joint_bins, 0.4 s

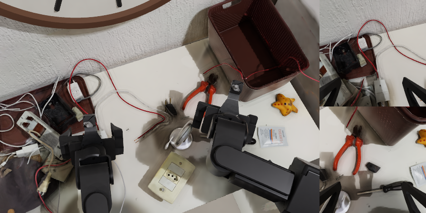R joints -30 2 59 -76 -25 -81 57, 577 -67 102, 50 -25 -83, -45 -89 -1, 99. L joints 5 -10 0 85 1 -1 -34, 602 275 109, 83 8 -55, -1 -99 -16, 99. Torso joints 20. Base. Camera 337 147 834, 38 -7 -92, -18 -98 0

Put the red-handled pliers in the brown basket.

128 128 128 128 128 128 128 254 128 128 128 128 128 128 128 253 128 143 129 128
